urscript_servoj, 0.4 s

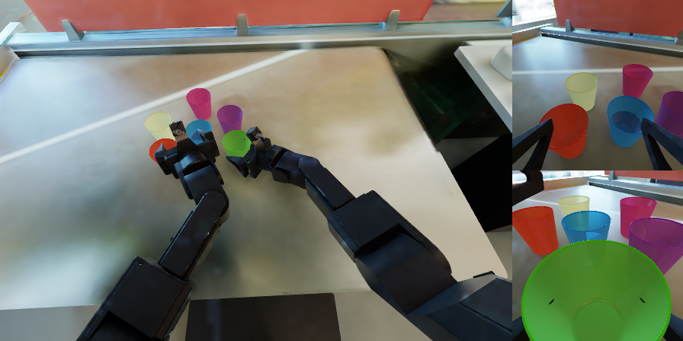R joints -24 1 30 -53 -4 32 -2, 603 80 55, 51 81 -29, 84 -54 -2, 69. L joints 6 -4 -27 90 1 56 -22, 572 211 143, 85 46 -26, 48 -88 -1, 91. Torso joints 40. Base. Camera 219 26 602, 50 0 -87, -1 -100 0
servoj([-0.4146, 0.0173, 0.5307, -0.9265, -0.0674, 0.5563, -0.0304]) # right
rq_move(79) # right
servoj([0.0976, -0.0697, -0.4790, 1.5739, 0.0112, 0.9718, -0.3764]) # left
rq_move(24) # left
set_torso([0.040])
set_base([0.000, 0.000, 0.0000])

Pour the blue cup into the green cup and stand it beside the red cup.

servoj([-0.3907, 0.1364, 0.4886, -1.1183, -0.1867, 0.7076, 0.0856]) # right
rq_move(97) # right
servoj([0.0976, -0.0697, -0.4803, 1.5739, 0.0125, 0.9718, -0.3764]) # left
rq_move(26) # left
set_base([0.000, 0.000, -0.0006])
